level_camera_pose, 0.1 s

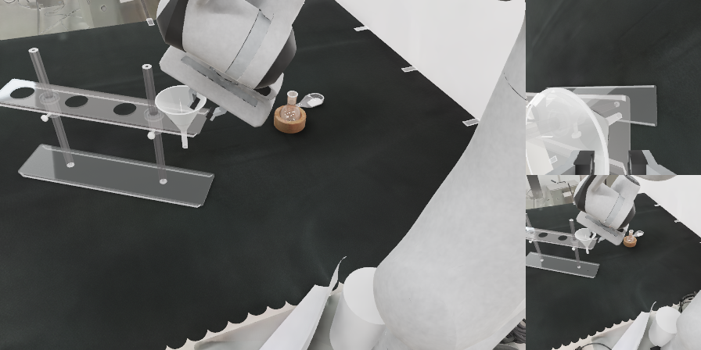R -85 495 676, -46 88 10, 86 47 -19, 23. Camera 719, 3 70 72, 100 -4 0
R479624419454588510586547481023

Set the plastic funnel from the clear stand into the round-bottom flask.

R477625421454588510586547482025
